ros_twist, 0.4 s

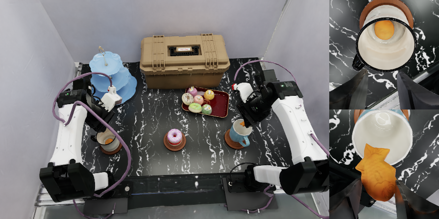R 207 -294 199, 22 14 -97, 56 -83 1, 35. L 225 312 185, 23 -21 -95, -70 -71 -1, 32. Camera -163 50 934, 52 0 -86, -4 -100 -2

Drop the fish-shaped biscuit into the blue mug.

right_twist: {linear: {x: 0.023, y: 0.011, z: -0.094}, angular: {x: -0.08, y: 0.15, z: -0.01}}
right_gripper: {position: 0.021}
left_twist: {linear: {x: 0.000, y: 0.000, z: 0.000}, angular: {x: 0.00, y: 0.00, z: 0.00}}
left_gripper: {position: 0.031}
